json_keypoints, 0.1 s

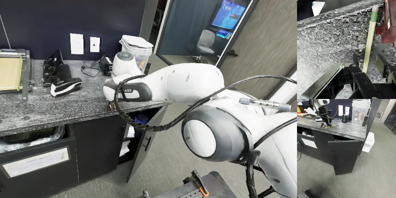R 845 170 24, 36 -6 -93, 15 99 -1, 36. Camera 185 362 566, 69 -43 -58, -36 -90 24
{"arm": {"points": [802.1, 176.7, 135.9, 841.0, 141.9, 24.3, 849.1, 197.1, 23.9]}}

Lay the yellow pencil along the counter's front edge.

{"arm": {"points": [808.6, 178.8, 123.4, 848.7, 144.0, 12.2, 856.9, 199.4, 11.9]}}
